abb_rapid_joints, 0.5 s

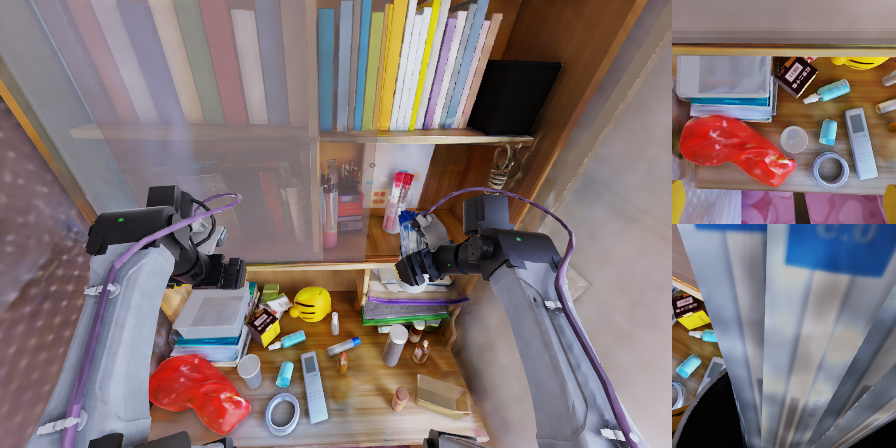R joints -10 71 87 -66 -28 -29, 304 -186 497, 65 36 -67, 49 -87 0, 76. L joints 13 77 97 -82 5 12, 276 257 475, 47 2 -88, 0 -100 -2, 93. Camera -83 21 872, 82 -5 -57, -4 -100 3
T_ROB_R: MoveAbsJ [-10.5,71.0,87.0,-65.6,-28.3,-29.4], vmax, fine, tool0;
T_ROB_R: g_MoveTo 76.3;
T_ROB_L: MoveAbsJ [13.0,76.7,97.0,-82.5,5.2,12.1], vmax, fine, tool0;
T_ROB_L: g_MoveTo 93.0;

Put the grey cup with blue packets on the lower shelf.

T_ROB_R: MoveAbsJ [-8.7,88.5,116.7,-76.9,-22.5,-22.4], vmax, fine, tool0;
T_ROB_R: g_MoveTo 64.0;
